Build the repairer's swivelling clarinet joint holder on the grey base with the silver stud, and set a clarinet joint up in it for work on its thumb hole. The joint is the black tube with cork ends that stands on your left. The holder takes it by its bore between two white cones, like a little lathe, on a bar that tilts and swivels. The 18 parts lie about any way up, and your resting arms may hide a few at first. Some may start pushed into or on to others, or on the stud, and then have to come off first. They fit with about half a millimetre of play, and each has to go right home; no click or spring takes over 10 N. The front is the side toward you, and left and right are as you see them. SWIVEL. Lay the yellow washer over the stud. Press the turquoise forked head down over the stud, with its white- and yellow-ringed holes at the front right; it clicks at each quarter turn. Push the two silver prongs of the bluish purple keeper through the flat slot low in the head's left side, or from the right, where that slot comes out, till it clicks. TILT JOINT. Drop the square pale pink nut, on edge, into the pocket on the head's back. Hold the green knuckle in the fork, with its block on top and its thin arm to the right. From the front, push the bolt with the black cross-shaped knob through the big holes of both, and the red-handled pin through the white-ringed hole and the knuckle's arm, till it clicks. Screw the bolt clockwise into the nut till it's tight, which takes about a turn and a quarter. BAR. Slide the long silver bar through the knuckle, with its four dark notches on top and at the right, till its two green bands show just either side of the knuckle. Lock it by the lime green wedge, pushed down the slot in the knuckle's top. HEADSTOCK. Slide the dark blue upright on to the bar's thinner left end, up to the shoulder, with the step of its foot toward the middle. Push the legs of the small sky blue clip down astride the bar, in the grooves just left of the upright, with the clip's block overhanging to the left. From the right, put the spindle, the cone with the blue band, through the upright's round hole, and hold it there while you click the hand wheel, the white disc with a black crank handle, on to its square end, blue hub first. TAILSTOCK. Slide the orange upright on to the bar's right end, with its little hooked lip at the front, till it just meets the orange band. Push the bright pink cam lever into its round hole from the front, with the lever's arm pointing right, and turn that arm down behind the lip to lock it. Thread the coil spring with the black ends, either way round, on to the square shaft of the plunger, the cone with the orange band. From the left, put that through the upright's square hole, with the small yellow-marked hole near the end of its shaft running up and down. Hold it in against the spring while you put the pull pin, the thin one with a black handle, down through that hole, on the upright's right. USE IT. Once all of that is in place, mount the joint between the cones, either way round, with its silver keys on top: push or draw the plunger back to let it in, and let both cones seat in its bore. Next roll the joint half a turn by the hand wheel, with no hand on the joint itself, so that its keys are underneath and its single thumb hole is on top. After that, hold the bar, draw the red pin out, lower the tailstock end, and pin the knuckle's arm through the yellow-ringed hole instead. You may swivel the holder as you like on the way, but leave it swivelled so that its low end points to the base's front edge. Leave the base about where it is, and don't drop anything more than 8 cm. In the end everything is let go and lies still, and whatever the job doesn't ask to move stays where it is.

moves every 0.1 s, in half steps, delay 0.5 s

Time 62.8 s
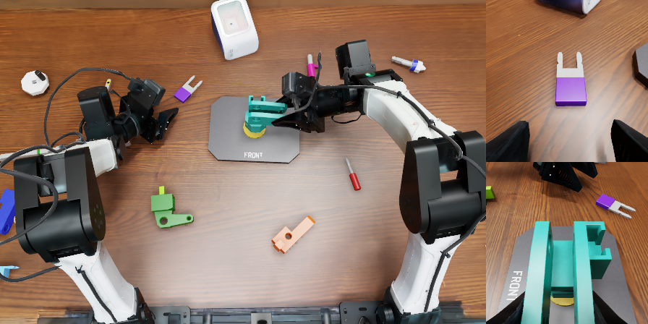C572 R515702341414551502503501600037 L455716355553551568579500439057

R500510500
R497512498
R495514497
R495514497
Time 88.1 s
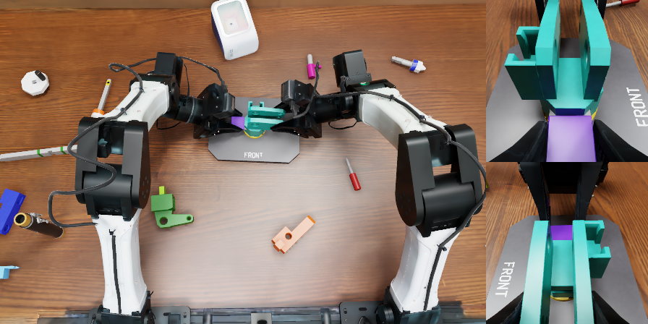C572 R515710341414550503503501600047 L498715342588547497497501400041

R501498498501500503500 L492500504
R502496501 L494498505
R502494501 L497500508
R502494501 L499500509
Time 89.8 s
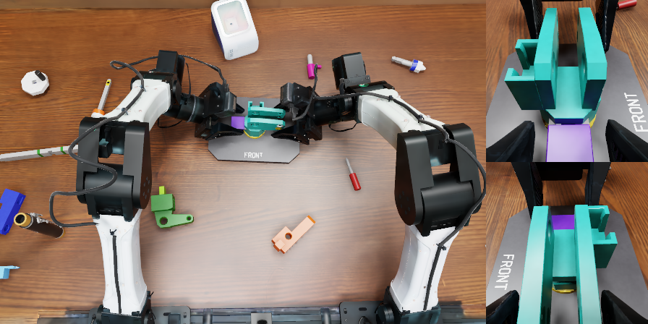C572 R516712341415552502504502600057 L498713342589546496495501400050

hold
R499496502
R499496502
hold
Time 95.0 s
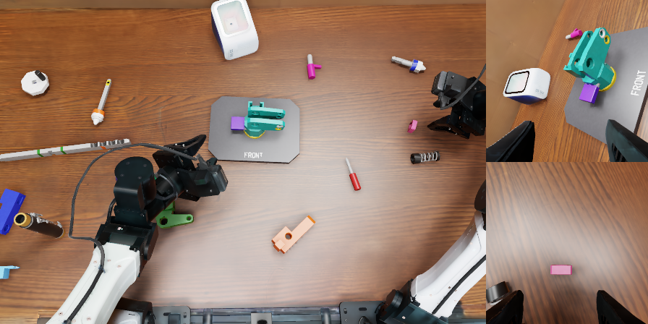C572 R601704342453586520533497594051 L482688317557535574535571439050

R509514497
R506504499
hold
hold
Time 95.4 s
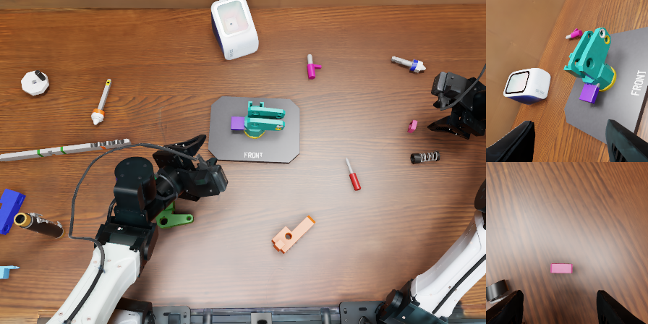C572 R602706342453586518533498594051 L482688317557535574535572439050

hold
R487518505501502503500
R476534510501502506500
R466544508500504507500
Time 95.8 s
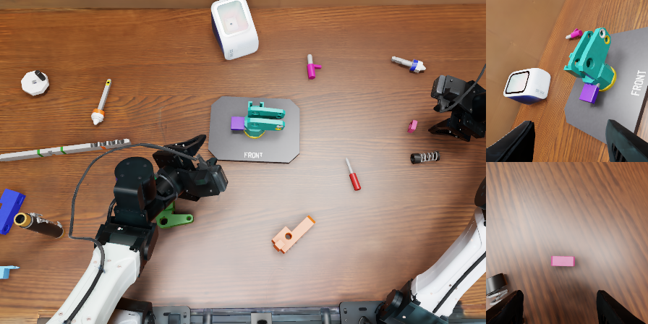C572 R603708341454588516533500595051 L482688317557535574535572439050

R465540498496504509500
R461536497493504510500
R460530502496502509500
R463532501496502509500
R464530500496502509500
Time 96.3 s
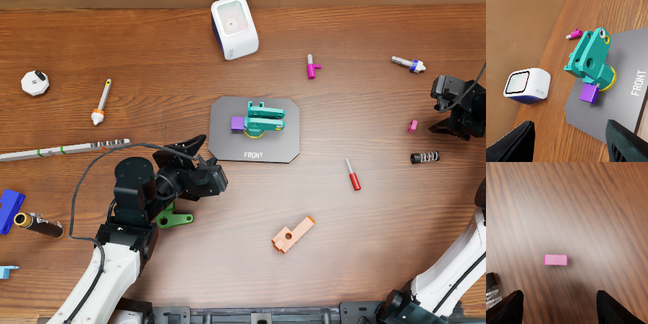C572 R604710343456588518533497594051 L482688317557535574535572439050

R465528498494502508500
R467526499494502508500
R467526499496502509500
R468528497497502508500
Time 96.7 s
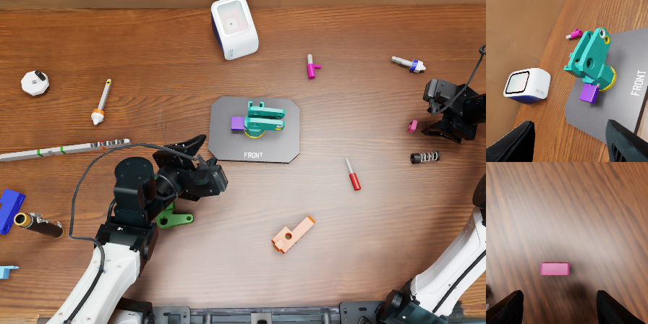C572 R602714343456588519534497594051 L482688317557535574535572439050

R469522496496502509500
R472516495494500508500
R473510496497500508500
R475508497497500508500
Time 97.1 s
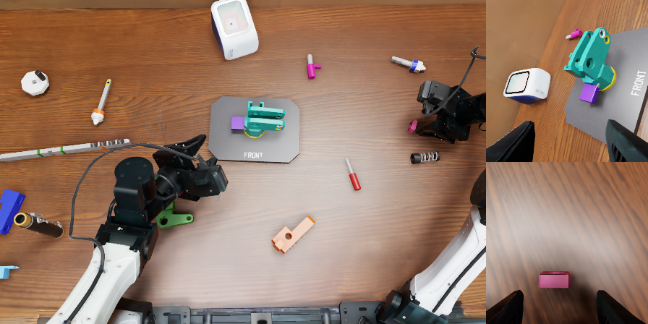C572 R600717344455588518534498594051 L482688317557535574535572439050

R475506497497500508500
R475506497498500506500
R481508496498502506500
R488504497
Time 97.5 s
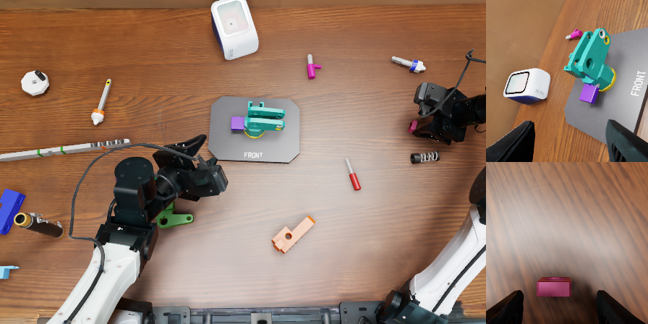C572 R599719344455587518534498594051 L483688317557535574535571439050

hold
hold
hold
hold
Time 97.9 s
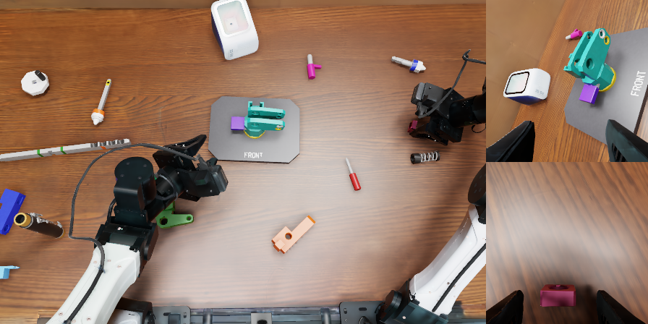C572 R597720344453587517534500594051 L483688317557535574535571439050

hold
hold
R502496501501500498460
R502498501501500498460
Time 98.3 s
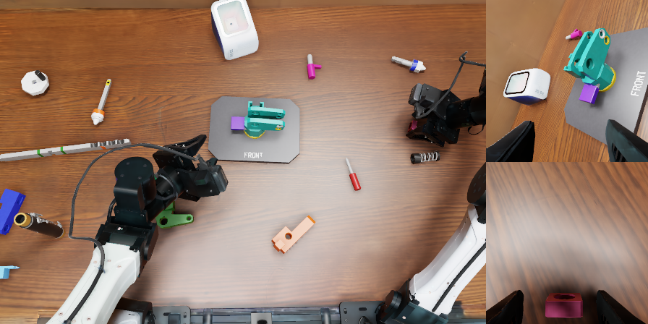C572 R596721343452586517535501594051 L483688317557535574535571439050

R502496501501498498470
R502496501501500498477
R502496501501500498477
R502496501501498498477
hold
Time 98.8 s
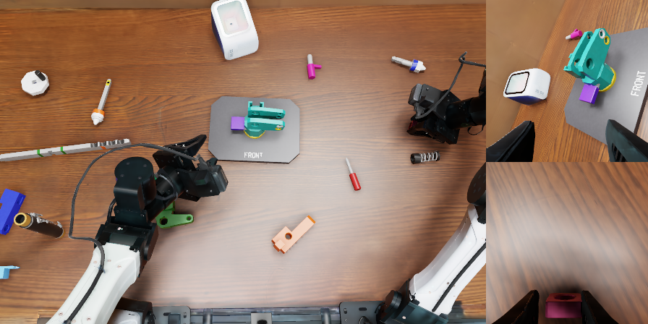C572 R596721343452586517535501594026 L483688317557535574535571439050

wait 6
R501498503
R502498501
R502498501
R500486500 L489504509491494499500
R499474502500500500490 L476506517481486496500
R499458504 L463508526470476494500
R500444507 L452492542470468491500
R480442518497508493490 L443486548468462490500
R460446526491516489490 L438490545465458491500
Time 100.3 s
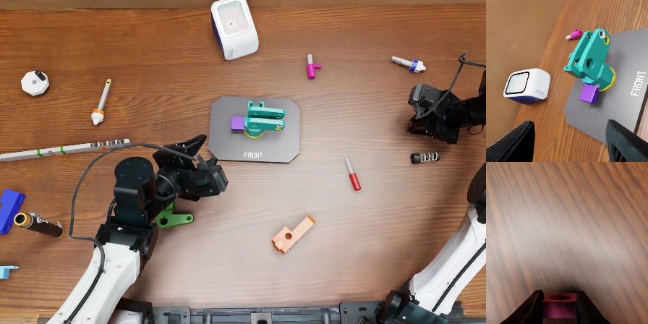C572 R596721343452586517535501594023 L483688317557536574534571439050

R437456532483526486490 L438492538468458490500
R428466531478534483490 L440488534470458491500
R448476523479534485490 L451488529477466491500
R452474521481540485490 L452486528478466493500
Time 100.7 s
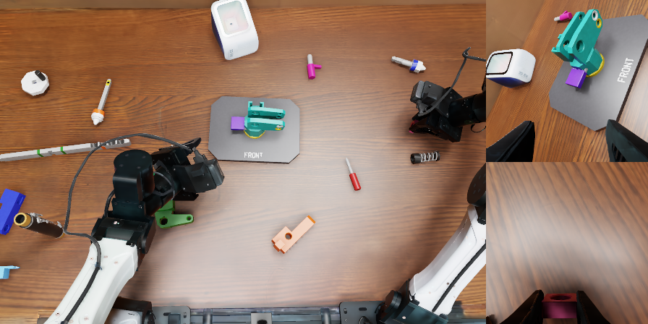C572 R596716343452586515534502594023 L479692317552548571540559430050

R449472521484544481490 L448488523476466493500
R455472520488540482490 L451488522479468495500
R444466522492542483490 L449486521479466495500
R442466521495546482490 L448486515476466496500
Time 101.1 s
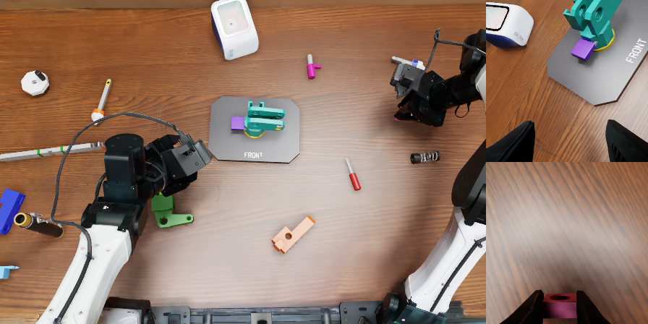C572 R584711348459591512540505592023 L472693320542560568554544428050

R450468519496544485490 L451486515481468496500
R446466522500546486490 L449482514481466496500
R444466522503548485490 L447484507478464497500
R449468518505544486490 L450484509479466498500
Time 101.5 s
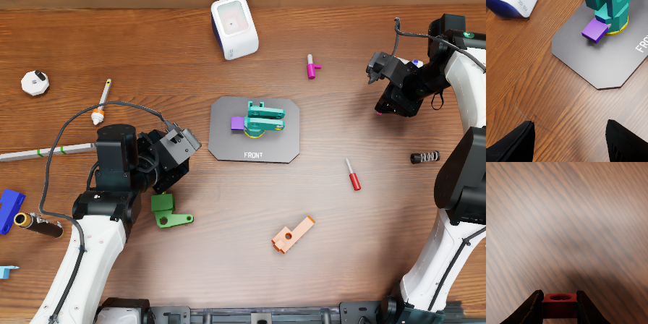C572 R574708351469595510553509584023 L466693320535568564564532430050

R440466520508546488490 L449482507479464498500
R439466519512550489490 L448482501478464497500
R446468519513546492490 L450480502481466499500
R442466514515548493490 L448478501481464499500
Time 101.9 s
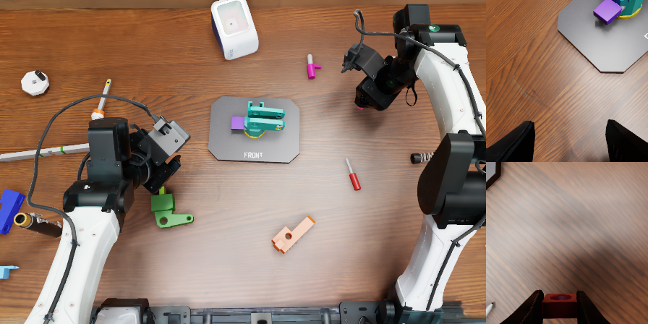C572 R562705352479597510566507575023 L461693318528576558573522436050

R440468513516550494490 L448478494478464500500
R448470513516546494490 L452480496481466499500
R441470508518546498490 L451478493482464502500
R440468510522548500490 L449476487479462503500
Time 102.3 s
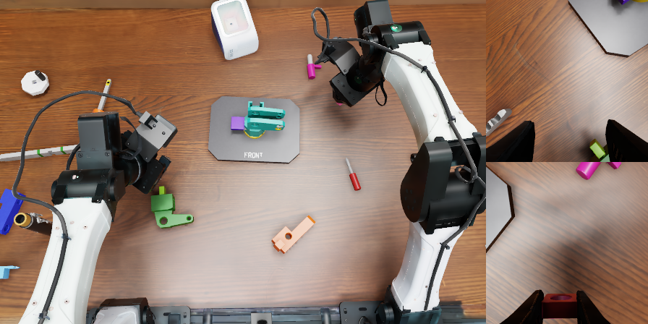C572 R550703354487598515578501563023 L456692316522584550582512444050

R448468508521544502490 L452476489482466502500
R444470500521546505490 L454476493483468503500
R442472499523548506490 L456478489483468503500
R452476496520544506490 L461480493486472503500
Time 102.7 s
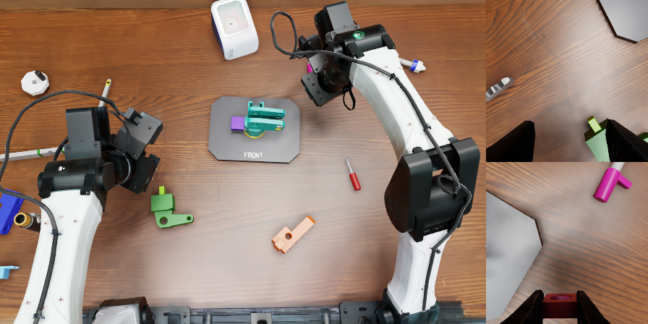C572 R538701354494597522587495548023 L450691312516589542589505455050

R447480488519544508490 L469482503493478503500
R455484488519544508490 L476486507498486503500
R459486486518542510490 L480490508498490503500
R466488486518538510490 L480490508498492503500
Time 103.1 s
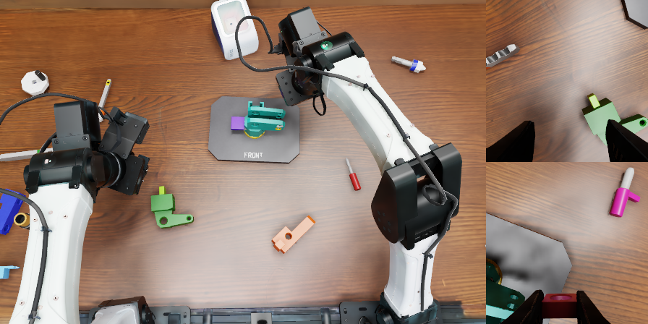C572 R526698354497595532594492533023 L446689308512594532594500467050

R477488491516534509490 L482490509499492504500
R486490493513530506490 L482490509499492504500
R492490494511524505490 L485492507501492503500
R495492497511522505490 L491496503
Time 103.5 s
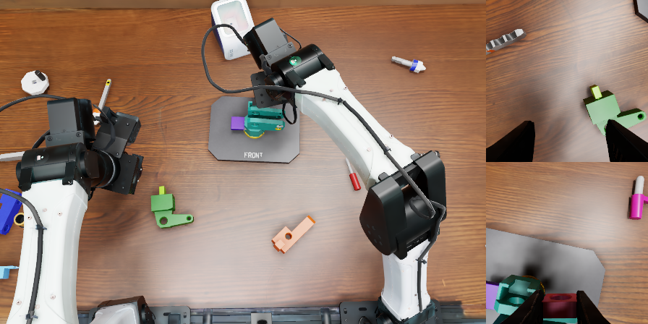C572 R513695352499591541598494517023 L444687306509595530596499474050

R498494499509518504490 L494498501
R504500501506514502490 L499500502
R509506501504512501490
R512512501506510499490
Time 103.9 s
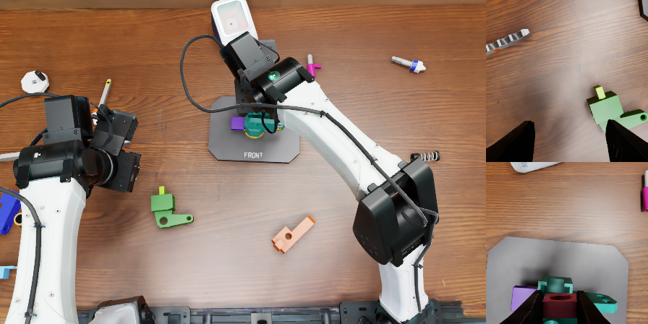C572 R506694349500589546600498505023 L442686307508595530597500476050

R512516501504508498490
R512510501504508498490
R511502502504506498490
R511500502504506498490
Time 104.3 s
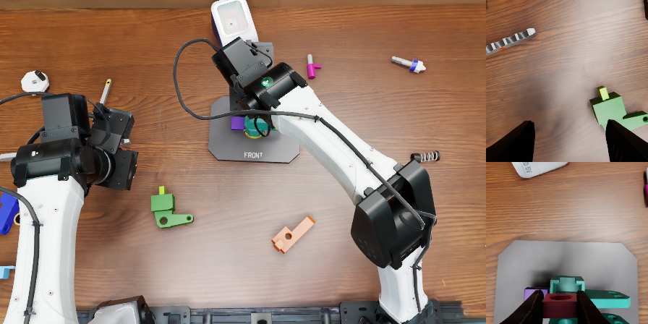C572 R504694349500588548600500500023 L441686307507595529598500478050

R510500500504506498490
R510500500504506498490
R512498501504506498490
R509496501503506499490
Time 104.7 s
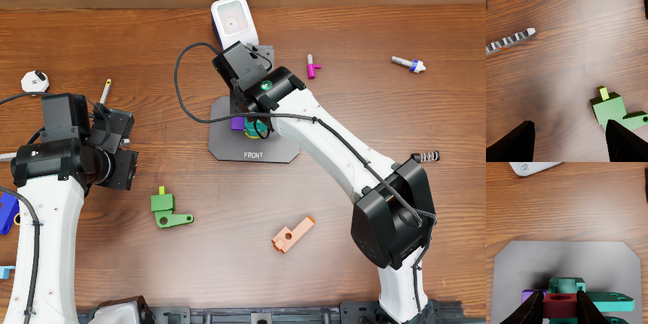C572 R504696349500587549600501499023 L441686307507595529598500478050

R505494503
R503496502
hold
hold
hold
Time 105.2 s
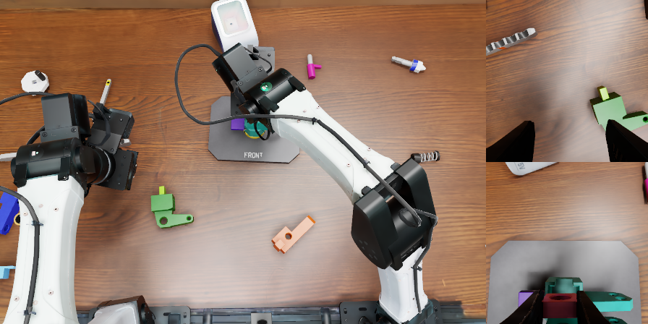C572 R505696349501587549600500498023 L441686307507595529598500478050

R500502500
hold
R500506500
R500510500
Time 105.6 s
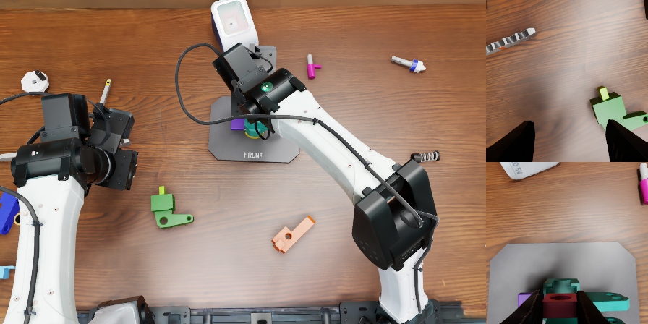C572 R506696349502587550600500496023 L441686307507595529598500478050

R500510500
R501508498
R500506500
R500506500
R500504500
R500504500
R500504500
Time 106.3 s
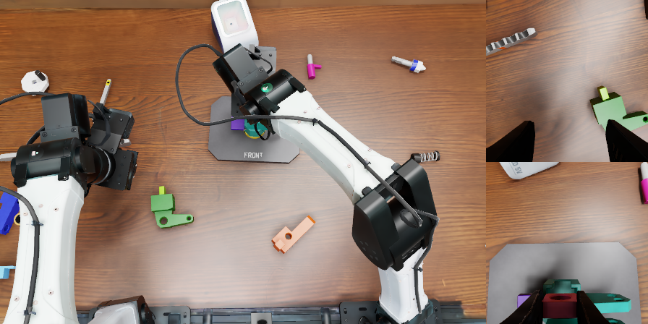C572 R506696349502586550600500496023 L441686307507595529598500478050

R500504500
R500504500
hold
hold
hold
hold
hold
R498504499
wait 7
R501504498
R502504497500502500490
R502506497
R499504497
R498504499
R498504499
R499506497
R499504497
R499504497
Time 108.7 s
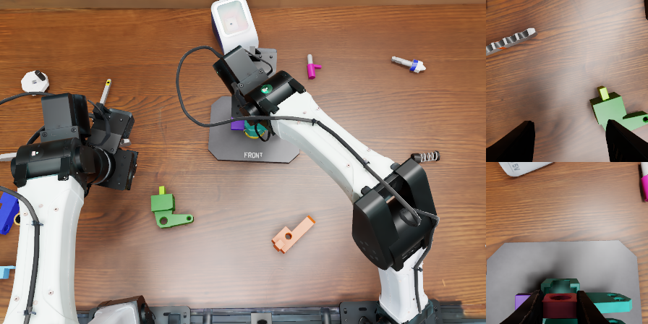C572 R506697349502587550600500495023 L441686307507595529598500478050

R499504497
R499506497
R499508497
R498510499
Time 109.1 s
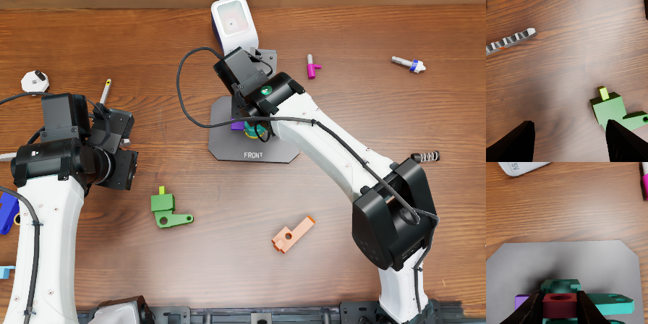C572 R506698349502587550600500495023 L441686307507595529598500478050

R498510499
R498508499
R499506497
R499506497
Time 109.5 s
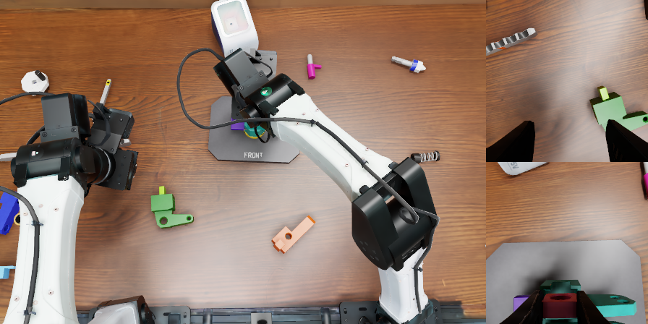C572 R506699349502586550600501495023 L441686307507595529598500478050

R501506498
R500504500
hold
hold
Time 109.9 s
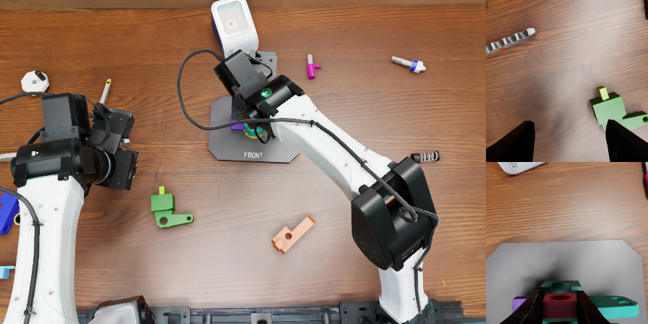C572 R506700349502586550600501495024 L441686307507595529598500478050

hold
R502504501
R500506500
R502508501
R500510500
R500512500
R503510499
R503510499
R503508499
R503506499
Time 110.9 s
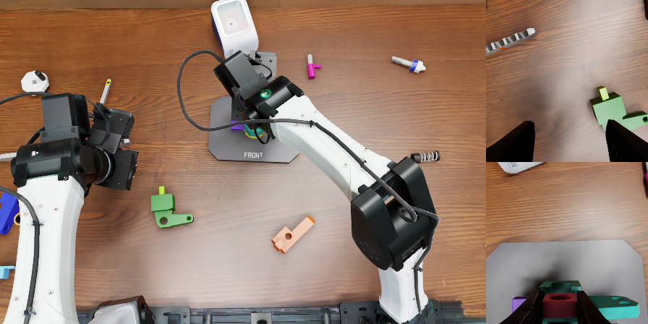C572 R506700349502586551600501495024 L441686307507595529598500478050

R503506499
R503506499
R503506499
R502506501
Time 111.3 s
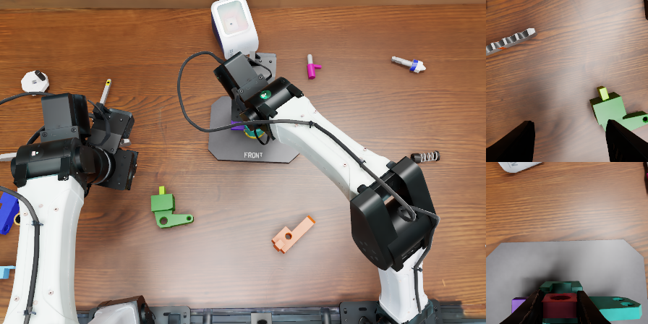C572 R506701349502586551600501495024 L441686307507595529598500478050

R502504501
R502504501
R500504500
R500504500
R500504500
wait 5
R500498500500500500514
R500500500500500500511
R500500500500500500509
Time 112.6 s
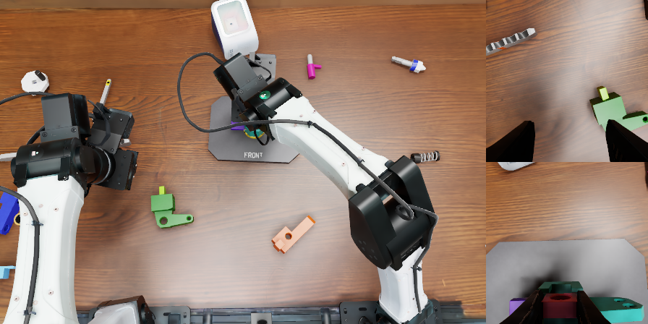C572 R506702349502586550600500495024 L441686307507595529598500478050

R500498500
hold
hold
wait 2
R499488494 L508512498491498499500
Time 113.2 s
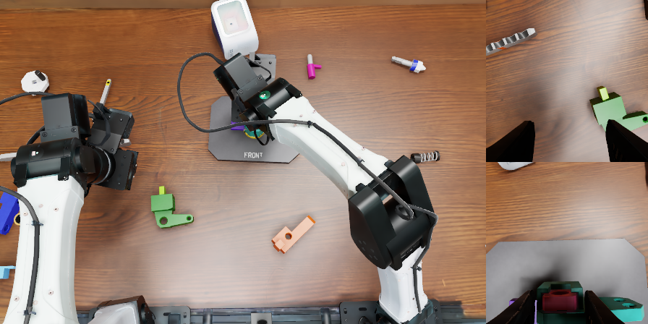C572 R506702349502586550600500495034 L441686307507595529598500478050

R499478487 L518522498483494496500
R507466486 L525538495472486495523
R515452486502502501500 L527542492465480495523
R537452499501504503523 L525538495465476498511
R560454515501506506523 L521536495466474501500
R551458521504504508511 L512522496476478503500
R565462525504504508500 L509518497479480505500
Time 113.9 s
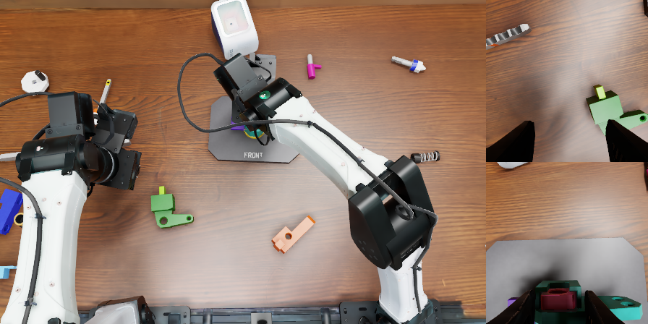C572 R506702348503587550600499495034 L443689307508597524598497479056

R566468524503502507500 L508516496480482508500
R574468526503502507500 L512522493477482509500
R553468522505500506500 L506516495483486508500
R554466517507500507500 L506514495483486510500
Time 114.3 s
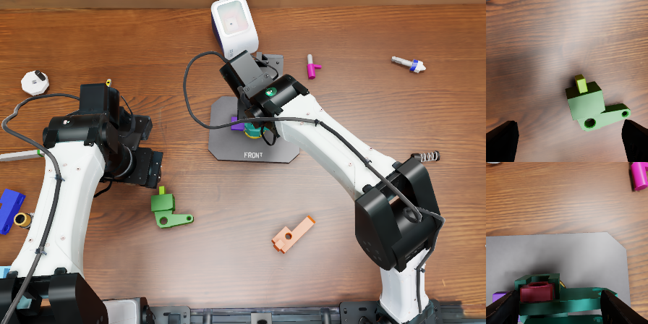C572 R512701348506588547600497492057 L449697305511599505599490488072

R561466517507500507500 L506516495480486511500
R574466519504500508500 L510522492477484513500
R561466517505500506500 L505518493483486510500
R559468513507498507500 L502512494485488511500
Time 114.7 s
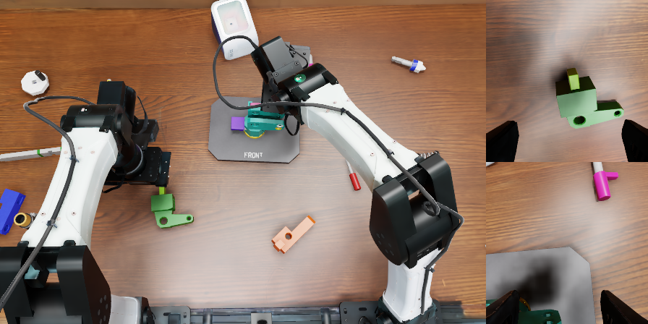C572 R524701352508589545599497488057 L452701304510599494599490496072

R563468511507498507500 L502510494485488511500
R574468512507500507500 L503514492484488513500
R558466511508500506500 L501510496488490511500
R556468507508498506500 L496502499493494510500
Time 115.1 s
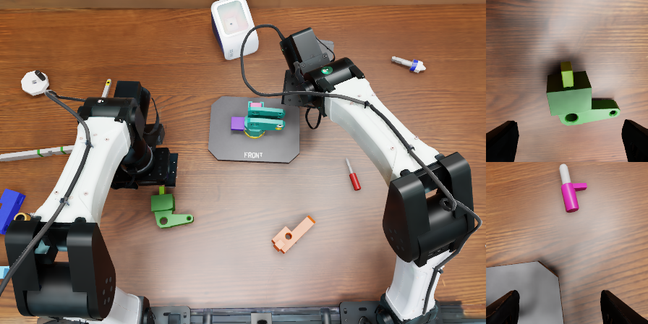C572 R535701355509589544599498484057 L454704302508598483600493502072

R561470503508498506500 L493498503497496508500
R574470505508500506500 L493498503498498506500
R560468505508500506500 L493498500498500506500
R559468502508498506500 L493498500498500506500
